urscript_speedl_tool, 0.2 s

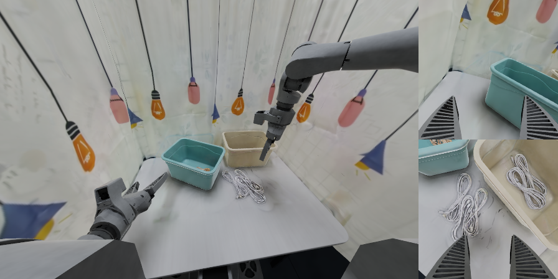R 283 387 472, -1 100 7, 59 -5 80, 80. L -240 418 333, -2 37 93, 94 -30 14, 119. Base. Camera 591, 0 55 84, 100 -1 0

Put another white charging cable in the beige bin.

speedl(in_tool([-0.075, -0.146, 0.010, 0.07, -0.05, 0.43]), a=5) # right
rq_move(93) # right
speedl(in_tool([0.000, 0.000, 0.000, 0.00, 0.00, 0.00]), a=5) # left
rq_move(2) # left
set_base([0.000, 0.000, 0.00])
